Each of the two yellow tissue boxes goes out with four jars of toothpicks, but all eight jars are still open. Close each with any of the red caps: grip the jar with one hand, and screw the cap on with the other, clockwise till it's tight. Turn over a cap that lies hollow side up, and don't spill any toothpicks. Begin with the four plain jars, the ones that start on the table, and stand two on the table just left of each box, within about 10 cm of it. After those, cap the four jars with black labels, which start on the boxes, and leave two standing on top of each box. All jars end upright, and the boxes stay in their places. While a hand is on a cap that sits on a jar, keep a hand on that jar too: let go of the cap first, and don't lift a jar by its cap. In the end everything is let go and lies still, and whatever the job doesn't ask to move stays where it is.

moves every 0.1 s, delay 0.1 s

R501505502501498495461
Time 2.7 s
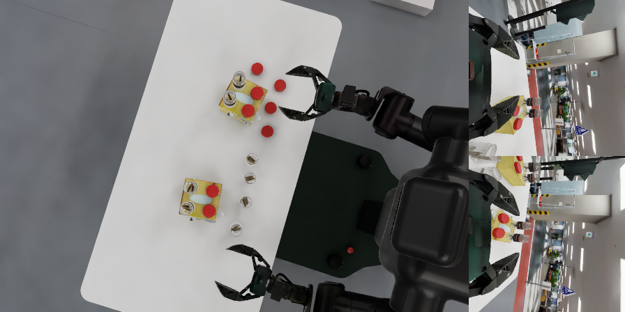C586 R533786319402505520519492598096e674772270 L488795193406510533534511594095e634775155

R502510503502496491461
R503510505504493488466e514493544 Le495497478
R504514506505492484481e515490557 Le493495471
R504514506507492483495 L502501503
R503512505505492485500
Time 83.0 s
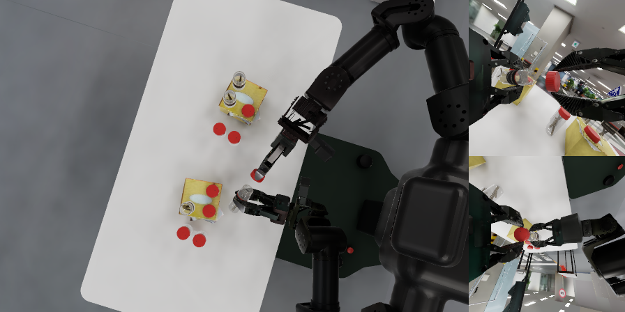C586 R522799254450557434468418453042e620742348 L504811240404507526521581554038e572779146

R500506493 L504502502497502501490
R500505495499499501500 L503502502
R498504495 L503500503
R497506495 L503498504
R498505495 L503497504
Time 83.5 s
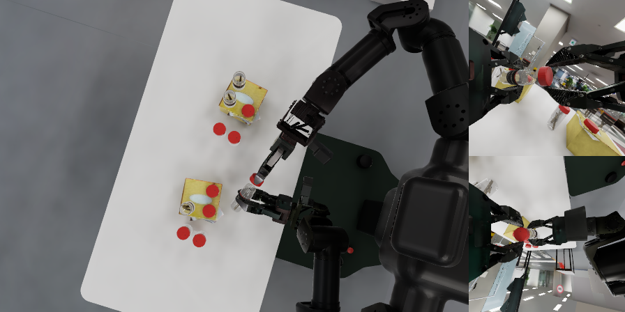C586 R521801251450554432471416454042e619744347 L506812241404508528522583551038e572779147

R499504498 L502497502
R500502500 L501498501
hold
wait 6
R497505497
R494509495
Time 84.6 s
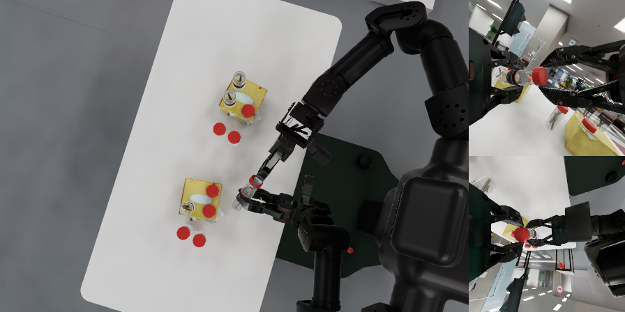C586 R520803250450554432471416454042e617746346 L507811242404507528521583551038e572779147

R495509494
R496506495
R496505495
R497503498
R497503499
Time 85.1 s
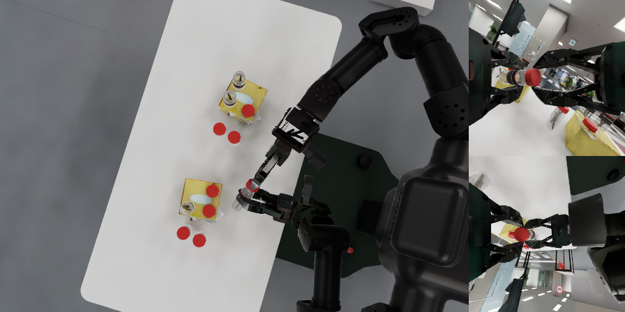C586 R518806247450554432471416454042e615749344 L507812242404507528521584551038e572779147

R496503498
R497503498489513484500 L501498502
R499502500477526467500 L502497504
R500501500473530463500 L503497505
R500501501473530464500 L502497503
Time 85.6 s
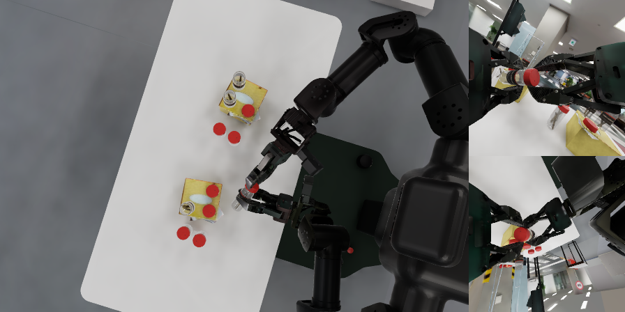C586 R518807247451554432437424485042e616752342 L507812242404508528521584551038e572779147

R500500500473530464500e514520488 L501497503
R500499500473530464500e512523485 L501497503
R500498500473530464500 L501497503
R499498501473530464500 L501497503
R498498501473530464500 L501497503
